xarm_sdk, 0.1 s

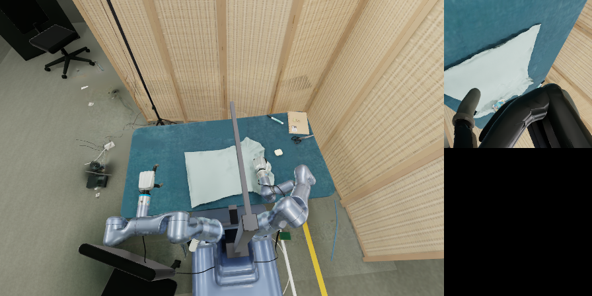R 386 -230 74, 0 0 -100, 97 23 0, 91, tips -42 79 130, -47 158 133, -52 85 92, -53 85 63, -65 89 49. L 335 398 223, 51 -55 -65, 82 9 57, 98, tips 13 66 142, 22 150 146, 33 71 96, 41 79 75, 56 80 64. Camera -157 47 1321, 50 -2 -86, -9 -100 -3
right.set_servo_cartesian([386.3, -230.2, 73.7, -179.9, -0.3, 103.1])
right.set_gripper_position(772)
right.move_thumb(-42.0, 79.3, 130.2)
right.move_index(-46.9, 158.0, 132.6)
right.move_middle(-52.0, 85.5, 92.4)
right.move_ring(-53.2, 85.5, 63.5)
right.move_little(-65.0, 89.0, 49.0)
left.set_servo_cartesian([334.9, 398.3, 222.7, 139.1, 30.1, 73.0])
left.set_gripper_position(849)
left.move_thumb(13.5, 65.7, 142.2)
left.move_index(22.3, 150.5, 146.1)
left.move_middle(33.2, 71.3, 96.2)
left.move_ring(41.2, 79.1, 74.5)
left.move_little(56.4, 79.7, 64.1)

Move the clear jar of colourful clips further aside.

right.set_servo_cartesian([385.3, -231.2, 77.3, -179.6, -0.4, 103.0])
right.set_gripper_position(511)
right.move_thumb(-42.1, 78.7, 130.6)
right.move_index(-46.7, 158.7, 132.5)
left.set_gripper_position(850)
left.move_thumb(13.5, 65.6, 142.3)
